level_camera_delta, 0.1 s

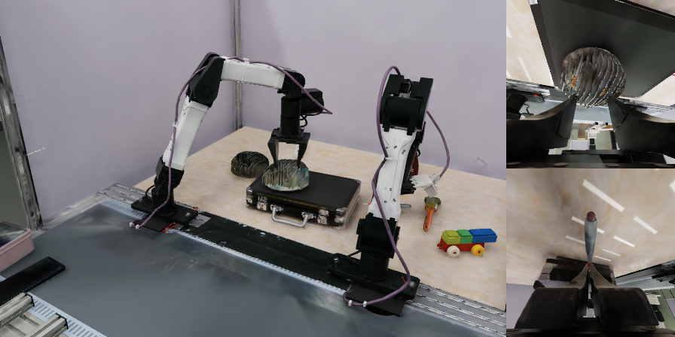R 357 622 1100, -10 99 3, -6 2 -100, 4. L 102 537 1188, 2 100 2, 98 -1 -22, 61. Camera 670, 0 42 91, 100 0 0

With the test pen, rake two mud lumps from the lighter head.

R500467504519473502496 L507480496502564497459
